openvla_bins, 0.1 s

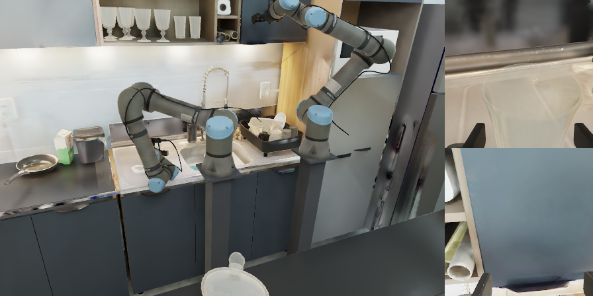R 205 -663 1688, -29 -7 96, 95 -10 28, 88. L -392 25 1891, -12 -9 99, 99 -3 12, 87. Camera 888, 3 -91 -42

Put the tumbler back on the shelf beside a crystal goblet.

128 128 128 128 128 128 255 128 128 128 128 128 128 137
